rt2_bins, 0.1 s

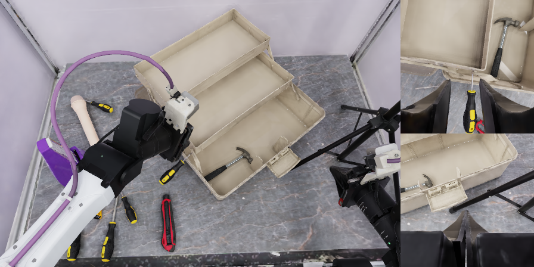R 229 -264 246, 92 22 -31, 24 -97 0, 0. L 332 80 223, 58 -55 -60, -70 -72 0, 32. Camera 28 37 842, 45 0 -89, -3 -100 -1

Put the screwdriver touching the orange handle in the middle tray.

0 128 128 128 128 128 128 255 122 134 125 128 128 129 141
